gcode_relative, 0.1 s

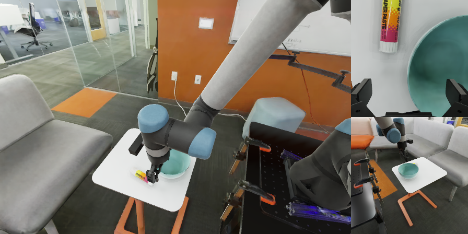R 482 99 104, 0 -18 -98, 0 -98 18, 85. Camera 326 410 620, 28 -75 -61, -92 -39 6

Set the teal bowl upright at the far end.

G91 G1 X0.1 Y0.0 Z-4.2 A0.0 B0.0 C0.0 S67.0
